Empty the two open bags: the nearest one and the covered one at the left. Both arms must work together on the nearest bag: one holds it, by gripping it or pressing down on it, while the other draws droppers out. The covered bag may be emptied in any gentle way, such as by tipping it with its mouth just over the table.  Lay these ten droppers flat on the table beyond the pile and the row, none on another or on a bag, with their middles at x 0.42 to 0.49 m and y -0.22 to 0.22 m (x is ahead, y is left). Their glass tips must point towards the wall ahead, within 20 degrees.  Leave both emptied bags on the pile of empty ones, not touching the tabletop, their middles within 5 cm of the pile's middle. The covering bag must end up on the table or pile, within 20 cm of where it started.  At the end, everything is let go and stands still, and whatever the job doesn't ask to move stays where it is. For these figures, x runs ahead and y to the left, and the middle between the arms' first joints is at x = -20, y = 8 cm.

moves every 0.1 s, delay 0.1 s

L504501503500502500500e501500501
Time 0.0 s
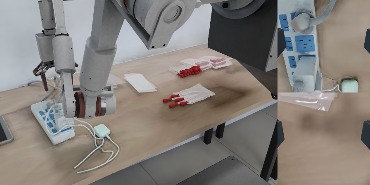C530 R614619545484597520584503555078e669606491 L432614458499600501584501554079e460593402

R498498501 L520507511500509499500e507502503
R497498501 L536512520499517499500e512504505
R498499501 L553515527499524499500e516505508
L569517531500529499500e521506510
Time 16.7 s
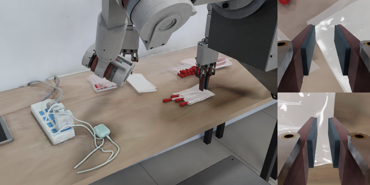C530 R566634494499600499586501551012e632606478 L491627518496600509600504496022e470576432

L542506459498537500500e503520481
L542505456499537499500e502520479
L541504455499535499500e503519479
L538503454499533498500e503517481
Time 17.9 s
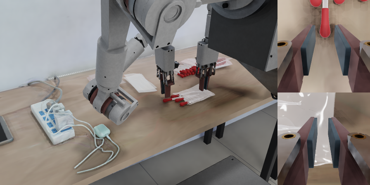C530 R566634494499600499586501551012e632606478 L526630478508600504539501408022e473592415

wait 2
L500506500
L500512500
L499514499e517514486
L499514499e523517483
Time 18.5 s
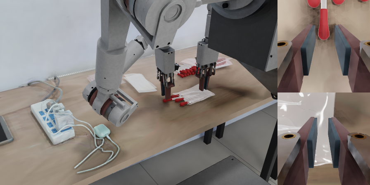C530 R566634494499600499586501551012e632606478 L526633477508600504538501407022e474593414

L503510498
L501506499
L500505500e515508492
L500503500500500500485e515508493
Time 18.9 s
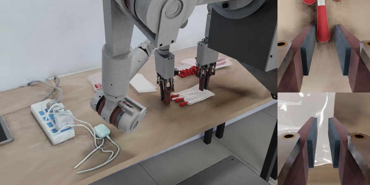C530 R566634494499600499586501551012e632606478 L526637477507600504538501407022e479597409

L502501499500500499485
L500500499500500500492
hold
hold
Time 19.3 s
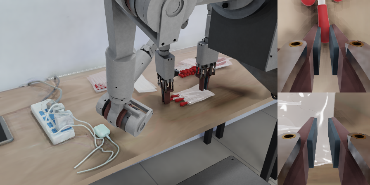C530 R566634494499600499586501551012e632606478 L527637477508600504537501407009e482599408

hold
L494500498
L489499496
L487499495e504506490
L487500494e507507489
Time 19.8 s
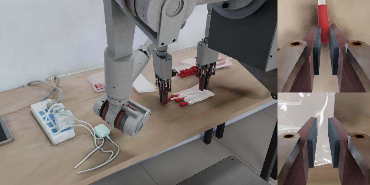C530 R566634494499600499586501551012e632606478 L524637476508600504537501407009e481599407

L489500494
L492500496
L491500497
L489499496e505504492
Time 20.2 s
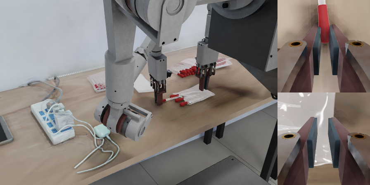C530 R566634494499600499586501551012e632606478 L519637474508600504538501407009e482601403

L488499495e507505492
L491499496
L491499496
L492500496
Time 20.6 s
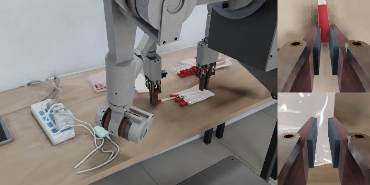C530 R566634494499600499586501551012e632606478 L515636472508600504538501407009e482602401

L493500497e504503495
L494499498e506503497
L495498499
L495498499
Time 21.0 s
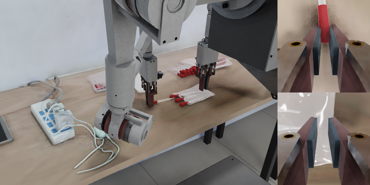C530 R566634494499600499586501551012e632606478 L511636471507600504538501407009e482603399

L495496500
L496493502
L496490505
L497488507
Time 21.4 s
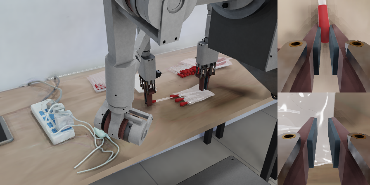C530 R566634494499600499586501551012e632606478 L510635470508600503538500407009e482603399

L498491505e505498508
L499496502
hold
hold
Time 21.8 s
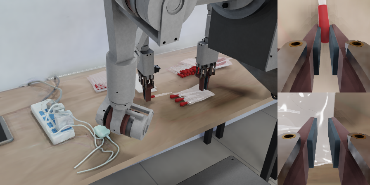C530 R566634494499600499586501551012e632606478 L509631472508600503538500407009e482602402

hold
L499500502500499500500e500499501
L497500509500495501500e499498505
L493500517500489501500e499495510
L489500524500485501500e499492515
L486499530500481502500e498490519
